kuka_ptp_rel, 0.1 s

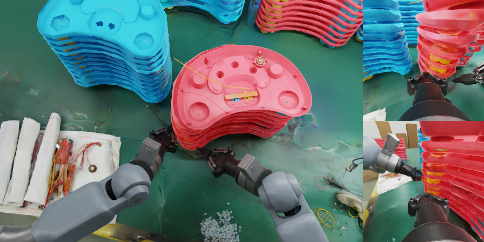R joints -44 56 -7 105 18 -35 -34, 453 37 114, 33 75 -58, 91 -41 -1, 0. L joints 52 -51 10 -114 -55 31 -39, 520 123 98, 80 -17 -58, -22 -97 -2, 0. Camera 183 19 1139, 32 8 -94, 25 -97 0

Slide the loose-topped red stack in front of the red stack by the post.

R: PTP_REL {A1 0.43, A2 0.77, A3 0.35, A4 -0.60, A5 0.00, A6 -0.89, A7 0.95}
L: PTP_REL {A1 -3.22, A2 0.57, A3 1.85, A4 1.58, A5 -1.46, A6 -0.05, A7 1.12}
